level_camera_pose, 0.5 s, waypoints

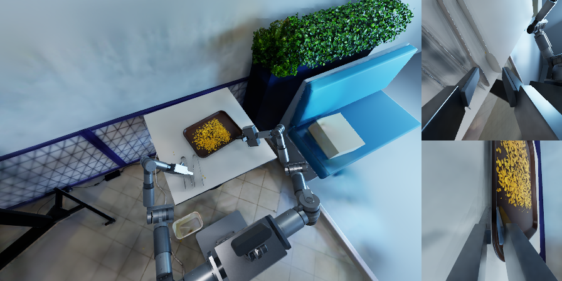R 212 1183 710, -73 63 26, -39 -70 59, 6. L -137 1102 394, 71 70 2, 68 -68 -26, 30. Camera 1203, 0 87 50, 100 0 0
R553796427427563526461430559006 L466776348571570502568432474030

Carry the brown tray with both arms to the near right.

R582795421422563505446430547000 L469777350571570502568432475029
